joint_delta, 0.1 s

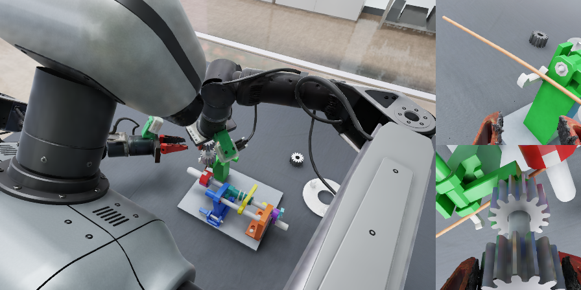R joints 42 168 -62 -12 -80 -133, 368 43 210, 14 23 -96, -88 48 -1, 42. L joints 4 119 -44 128 34 -104, 376 140 134, 69 -68 -24, -64 -73 24, 28. Camera 4 -197 696, 57 33 -76, 50 -87 0

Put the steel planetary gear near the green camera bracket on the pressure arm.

R492501499493495501458 L500500500500500500501
